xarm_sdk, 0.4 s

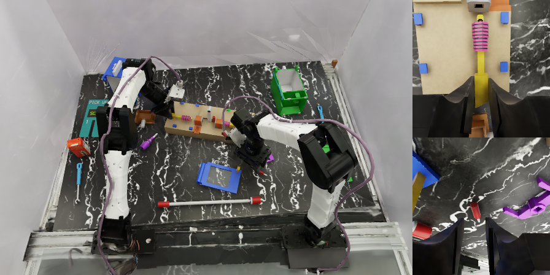R 246 -153 35, 0 0 -100, 75 -66 0, 29. L 457 162 76, -16 -65 -74, -97 22 2, 16. Camera -184 18 967, 51 1 -86, -2 -100 -3
right.set_servo_cartesian([245.9, -153.4, 35.1, -179.9, 0.1, 48.4])
right.set_gripper_position(279)
left.set_servo_cartesian([456.7, 161.5, 76.3, 178.8, -41.8, -102.2])
left.set_gripper_position(148)

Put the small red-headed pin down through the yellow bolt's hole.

right.set_servo_cartesian([242.1, -153.9, 11.9, -180.5, 0.5, 48.4])
right.set_gripper_position(269)
left.set_servo_cartesian([457.0, 161.5, 76.3, 178.7, -41.8, -102.2])
left.set_gripper_position(0)
